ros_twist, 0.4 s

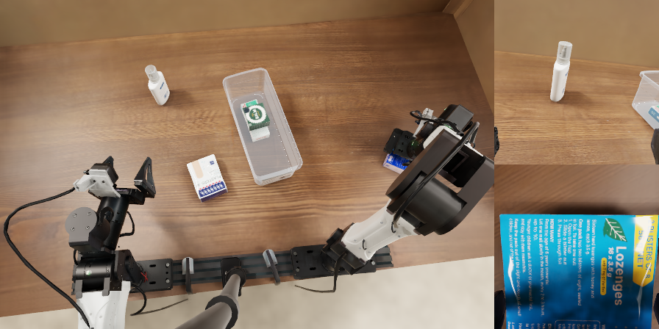R 264 -503 25, 29 -18 -94, -53 -85 0, 94. L 241 214 175, 97 -21 -11, -19 -96 19, 95. Camera -39 -44 858, 35 -2 -94, -8 -100 -1

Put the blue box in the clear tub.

right_twist: {linear: {x: -0.001, y: 0.001, z: -0.002}, angular: {x: 0.01, y: 0.00, z: 0.00}}
right_gripper: {position: 0.092}
left_twist: {linear: {x: 0.000, y: 0.000, z: 0.000}, angular: {x: 0.00, y: 0.00, z: 0.00}}
left_gripper: {position: 0.095}
